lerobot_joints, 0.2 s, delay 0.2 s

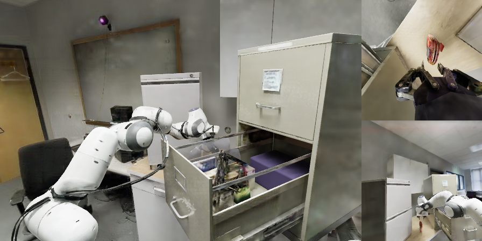R joints 3 43 -14 -70 -5 134 37, 827 -143 169, 33 -26 -91, 64 77 1, 50. Camera -175 -548 681, 81 53 -25, 54 -84 -5
{"j1.pos": 2.6, "j2.pos": 43.4, "j3.pos": -14.2, "j4.pos": -70.3, "j5.pos": -5.1, "j6.pos": 134.1, "j7.pos": 37.2, "grip.pos": 57}

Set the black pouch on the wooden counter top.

{"j1.pos": -6.8, "j2.pos": 26.6, "j3.pos": -9.9, "j4.pos": -75.8, "j5.pos": 3.4, "j6.pos": 120.3, "j7.pos": 16.1, "grip.pos": 42}
